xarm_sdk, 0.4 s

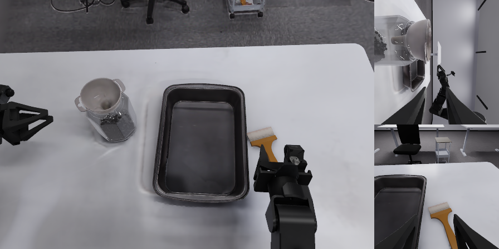R 445 -225 162, 94 1 -35, 1 -100 0, 49. L 482 300 202, 33 -94 -10, 0 -10 99, 27. Camera 212 -64 720, 46 6 -89, 7 -100 -3
right.set_servo_cartesian([444.7, -225.5, 162.4, -179.4, -69.8, 0.1])
right.set_gripper_position(421)
left.set_servo_cartesian([481.6, 299.6, 202.3, 95.5, -2.0, 19.4])
left.set_gripper_position(233)

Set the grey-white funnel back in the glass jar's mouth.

right.set_servo_cartesian([444.7, -225.4, 162.3, -179.4, -69.8, 0.1])
right.set_gripper_position(425)
left.set_servo_cartesian([481.3, 298.8, 203.9, 95.4, -2.3, 19.3])
left.set_gripper_position(240)
